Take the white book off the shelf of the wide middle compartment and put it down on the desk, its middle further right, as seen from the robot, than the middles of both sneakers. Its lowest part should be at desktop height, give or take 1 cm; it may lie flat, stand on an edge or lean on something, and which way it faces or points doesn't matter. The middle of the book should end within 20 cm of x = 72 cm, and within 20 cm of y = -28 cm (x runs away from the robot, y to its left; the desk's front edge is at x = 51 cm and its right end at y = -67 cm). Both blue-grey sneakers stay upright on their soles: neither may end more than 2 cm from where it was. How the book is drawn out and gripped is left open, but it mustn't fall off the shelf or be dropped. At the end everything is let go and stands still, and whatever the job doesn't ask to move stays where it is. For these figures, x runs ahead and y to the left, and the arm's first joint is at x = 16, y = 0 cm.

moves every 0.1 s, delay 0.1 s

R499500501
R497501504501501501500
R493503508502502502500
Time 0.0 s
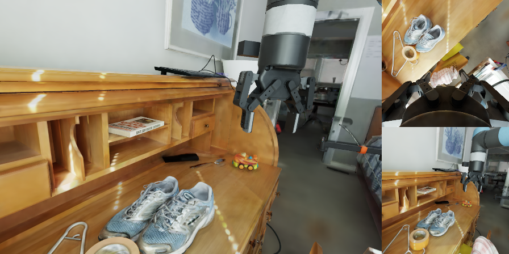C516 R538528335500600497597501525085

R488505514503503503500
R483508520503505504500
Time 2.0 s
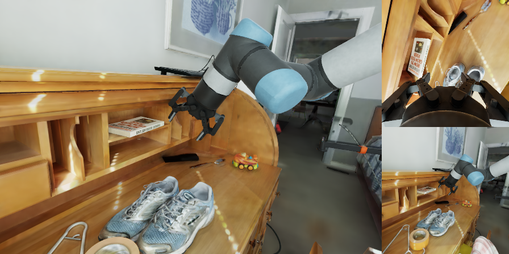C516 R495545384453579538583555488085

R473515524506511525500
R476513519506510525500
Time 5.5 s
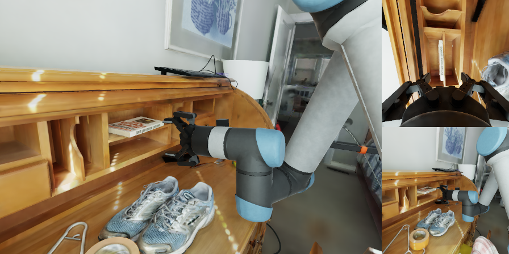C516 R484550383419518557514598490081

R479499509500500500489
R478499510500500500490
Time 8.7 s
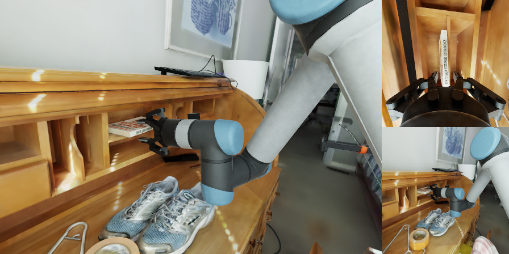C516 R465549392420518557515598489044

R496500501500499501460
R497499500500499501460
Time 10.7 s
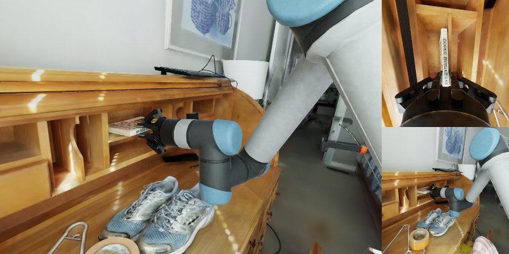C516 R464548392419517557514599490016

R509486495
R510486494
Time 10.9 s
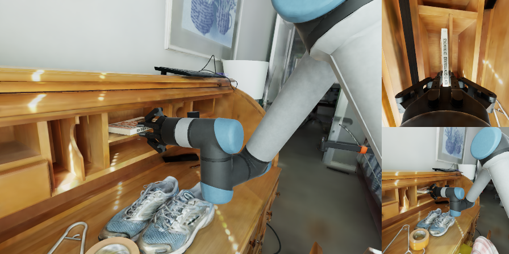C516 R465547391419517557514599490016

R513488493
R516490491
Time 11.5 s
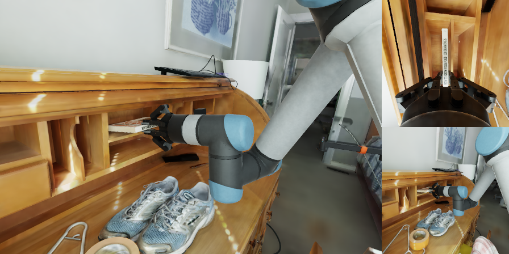C516 R470545388419518556514598489015

R521494488
R521494488
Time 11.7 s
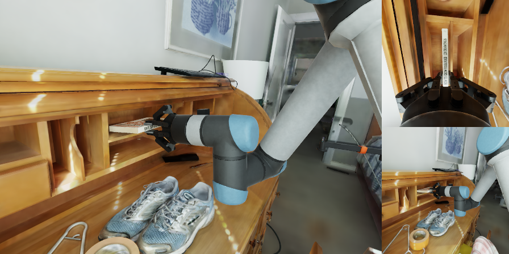C516 R472545386419518556514598489015

R521494488
R521494488
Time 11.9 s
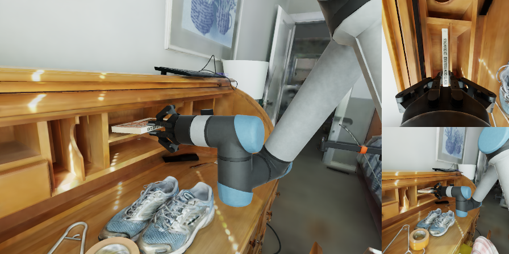C516 R475544385419518556514598489015

R521494488
R521494488
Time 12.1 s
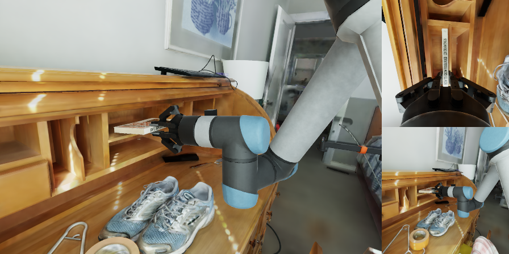C516 R477544383419518556514598489015

R521494488
R520494488
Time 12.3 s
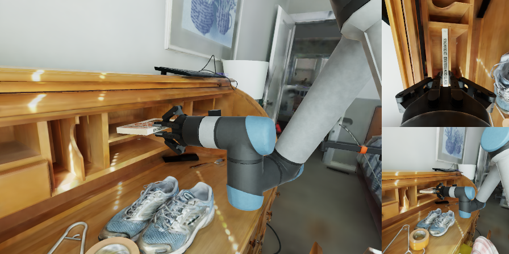C516 R480544382419518556514598489015

R516494490
R514493491
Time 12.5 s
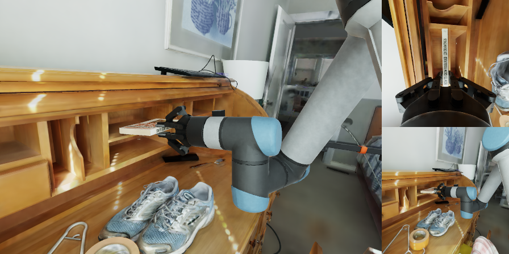C516 R482544380419518556514598489015

R513492492
R512492493
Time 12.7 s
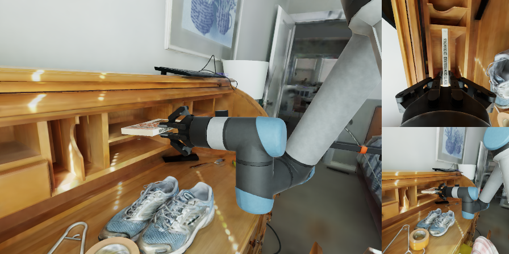C516 R483543379419518556514598489015

R513490493
R515488492
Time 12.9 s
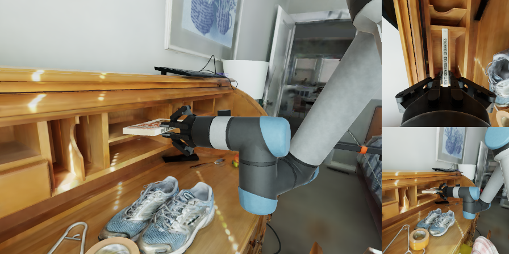C516 R485543378419518556514598489015

R516486491
R517485490
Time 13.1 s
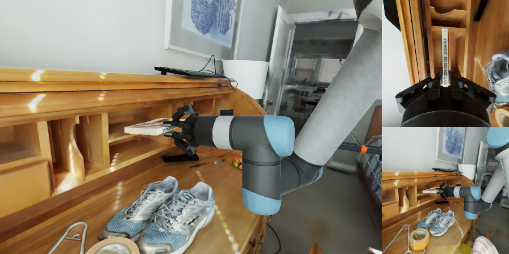C516 R486541377419518556514598489015

R517484490
R517484490
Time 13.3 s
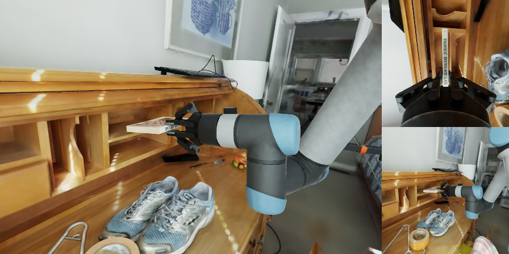C516 R488540376419518556514598490015

R513487492
R509490495
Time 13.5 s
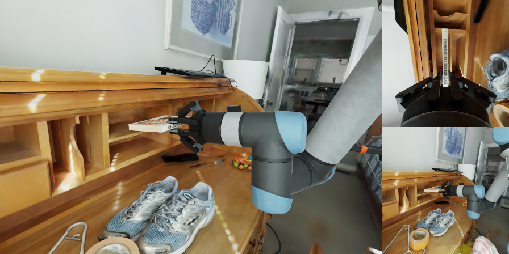C516 R490538375419518556514598490015

R506494497
R503496499
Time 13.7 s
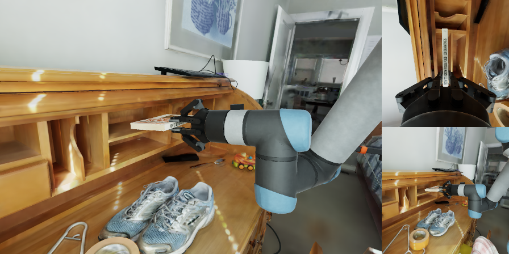C516 R491537374419517556514598490015

R502497500
R501497500
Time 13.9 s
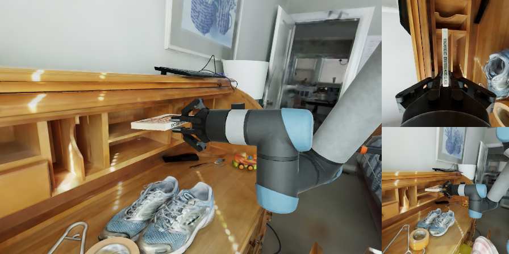C516 R491537374419517556514598490015

R501497500
R501498500
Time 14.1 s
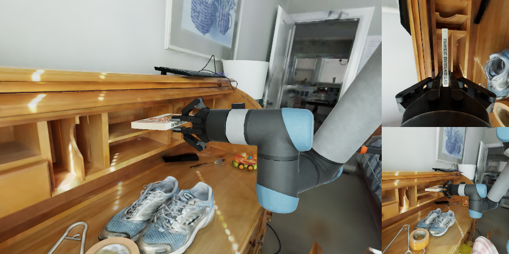C516 R491537374419517557514598490015

hold
hold
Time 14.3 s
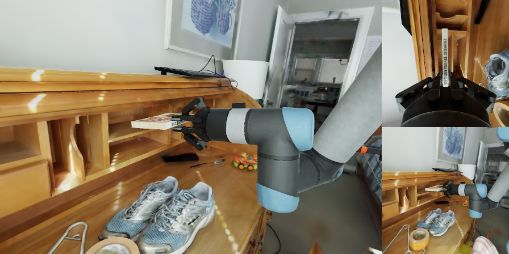C516 R492536374419517557514599490015

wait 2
R502505506500500498490
R508519521499501494490
R520538542499501489490
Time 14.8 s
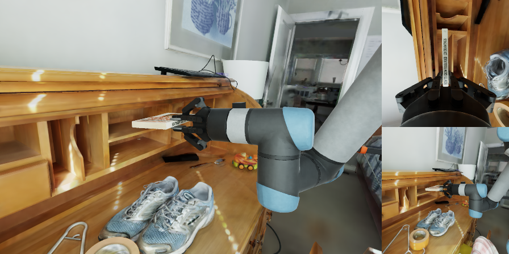C516 R492537375420518557515598490015

R535560566498501484490
R554580585497500480490
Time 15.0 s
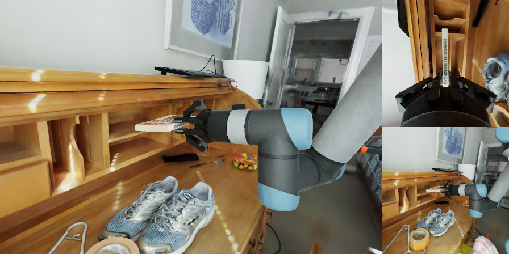C516 R494542380421522557520597490015

R547567571497500484490
R562576577495499484490
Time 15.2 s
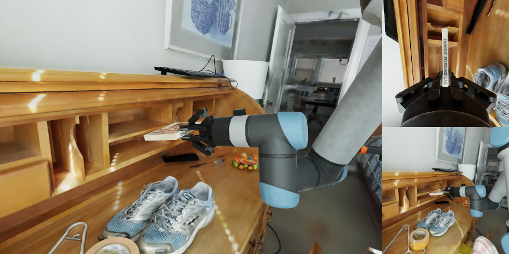C516 R501551391423530557528595488015

R576581578494498486490
R564565561495498490490
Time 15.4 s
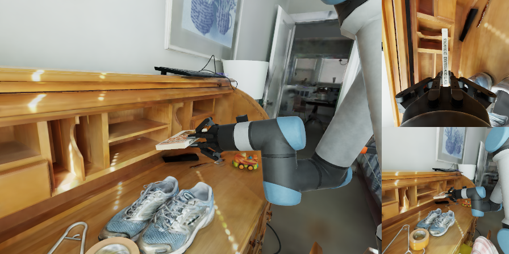C516 R508560399425535556534593487015

R576569562495498492490
R583568557495498495490
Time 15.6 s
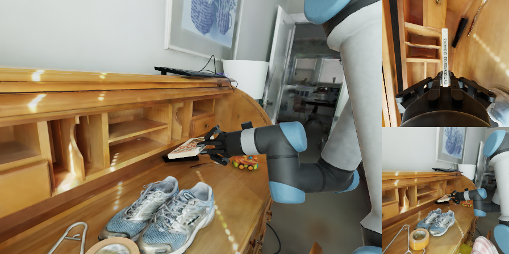C516 R516568407426540554539591485015

R589566553496499497490
R585559546497499499490
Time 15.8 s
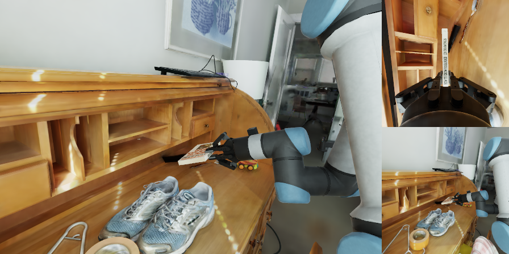C516 R526576414427543553541590484015

R569545534
R547530522
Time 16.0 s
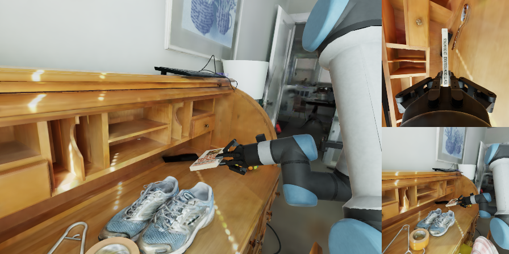C516 R537583419427544552541589483015

R527518512
R514510506
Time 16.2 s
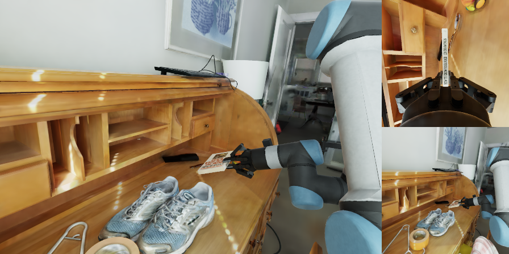C516 R542586422427544552541590482015

R506506503
R503504502
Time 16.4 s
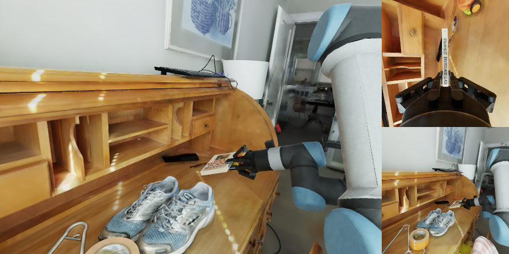C516 R543587422427544552541590482015

R501503502
R500502501
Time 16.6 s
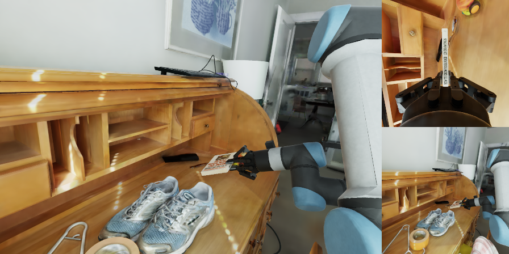C516 R543587422427544552541590482015

hold
hold
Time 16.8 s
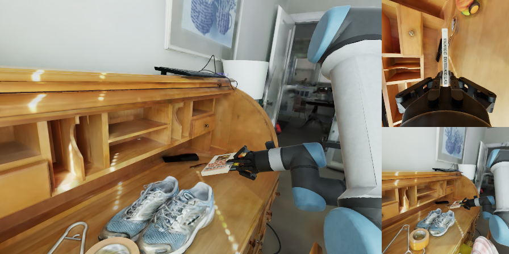C516 R544588423427544552541590482015

R500504500
R500508500
R500510500
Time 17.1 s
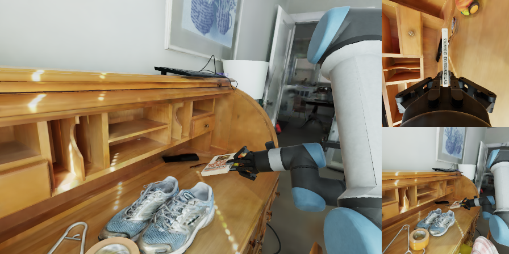C516 R544588423427544552541590482015

R500512500
R500512500
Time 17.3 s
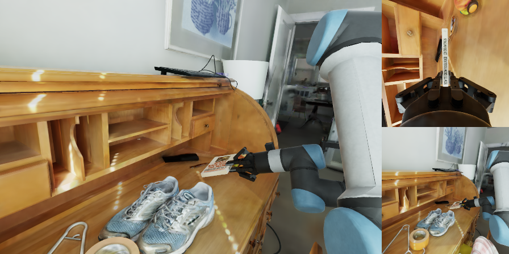C516 R544590423427544552541590482015

R500511500
R500510500
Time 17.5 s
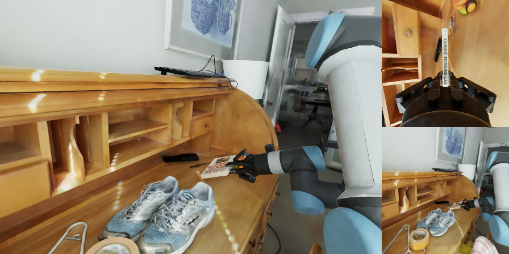C516 R544592423427544552541590482015

R500509500
R500508499
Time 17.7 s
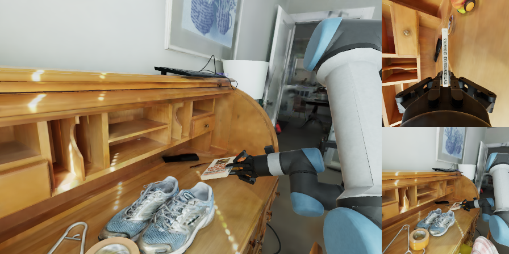C516 R544593423427544552541590482015

R500508499
R500507499
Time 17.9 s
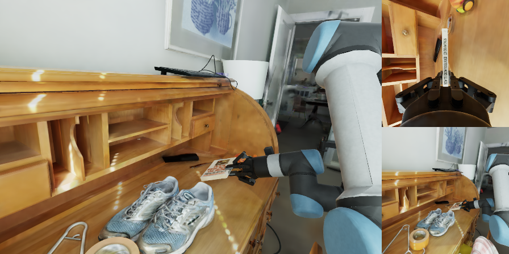C516 R544594423427544552541590482015

R500506500
R500505500
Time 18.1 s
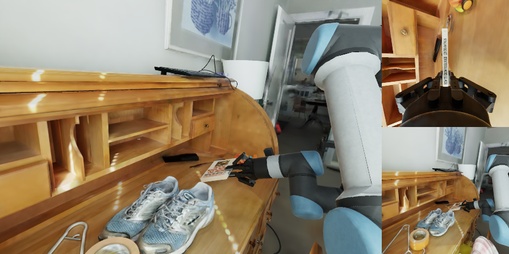C516 R543595422427544552541590482015

R500504500
R500504500
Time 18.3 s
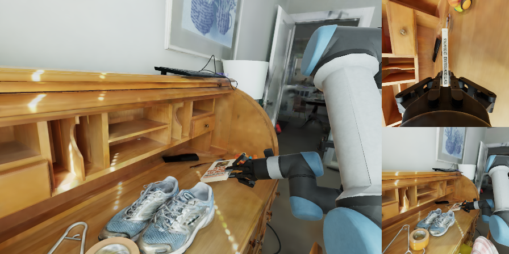C516 R543596423427544552541590482015

R500503500
R500503500
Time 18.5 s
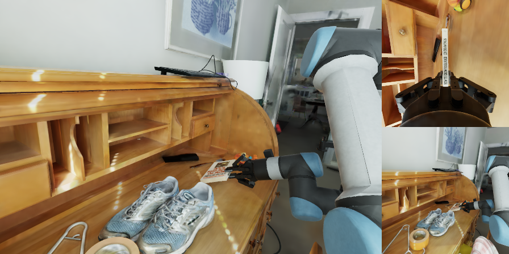C516 R543596423427544552541590482015

R500503500
R500503500
